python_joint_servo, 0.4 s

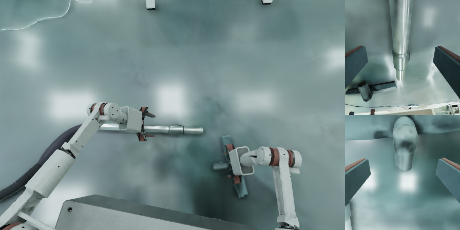R joints 113 -101 -87 -56 -11 79 75, 475 -192 113, 0 1 -100, -95 -31 0, 78. L joints -103 -103 95 -55 -18 57 -96, 581 141 89, 16 -48 -86, 98 16 10, 78. Torso joints 129. Base. Camera 375 33 934, 31 4 -95, 18 -98 2
right.servo_j([1.973, -1.763, -1.512, -0.980, -0.197, 1.384, 1.316])
right.gripper.move(0.078)
left.servo_j([-1.801, -1.803, 1.662, -0.956, -0.322, 0.994, -1.681])
left.gripper.move(0.078)
torso.move(0.129)
base.move(0.000, 0.000, 0.000)

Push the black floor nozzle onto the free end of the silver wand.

right.servo_j([2.005, -1.724, -1.552, -0.809, -0.145, 1.253, 1.373])
left.servo_j([-1.816, -1.791, 1.756, -0.765, -0.391, 0.733, -1.626])
